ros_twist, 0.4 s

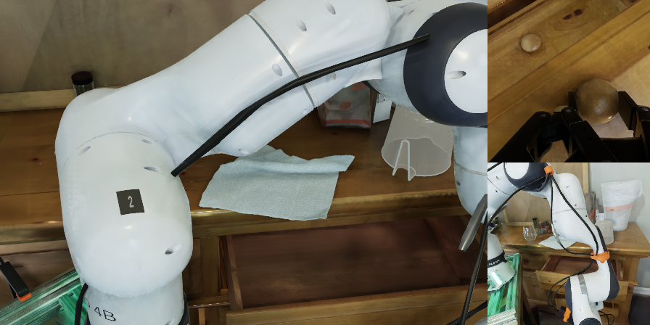R 374 -129 -183, 19 85 -49, -65 48 58, 46. Camera -187 -390 604, 54 60 -58, 74 -67 0

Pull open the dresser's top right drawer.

twist: {linear: {x: 0.001, y: 0.004, z: 0.000}, angular: {x: 0.00, y: 0.00, z: 0.01}}
gripper: {position: 0.013}
